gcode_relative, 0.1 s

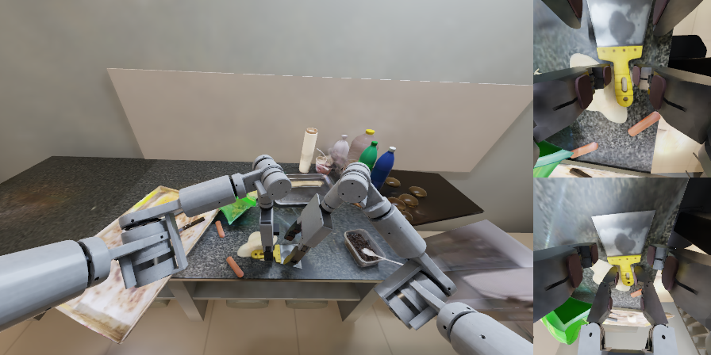R 501 -117 42, 3 34 -94, -99 13 1, 101. L 498 -38 21, 0 -8 -100, -100 6 0, 53. Base. Camera 61 1 752, 80 -2 -60, 0 -100 4

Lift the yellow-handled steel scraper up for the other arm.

T2 G91 G1 X0.0 Y0.0 Z0.0 A0.0 B0.0 C0.0 S56.3
